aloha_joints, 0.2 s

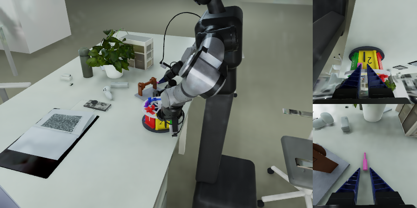R joints -29 -68 79 -99 37 39 32, 385 -335 18, 79 4 -61, 5 -100 0, 31. L joints 7 90 -44 -133 48 18 -81, 185 212 94, 23 -45 -86, 89 46 0, 19. Camera -52 1177 834, 25 -80 -54, -96 -29 0
[0.115, 1.579, -0.765, -2.329, 0.846, 0.308, -1.406, 0.18, -0.501, -1.192, 1.378, -1.733, 0.643, 0.689, 0.561, 0.30]

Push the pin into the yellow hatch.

[0.115, 1.579, -0.765, -2.329, 0.846, 0.308, -1.406, 0.19, -0.514, -1.166, 1.375, -1.688, 0.639, 0.670, 0.566, 0.31]
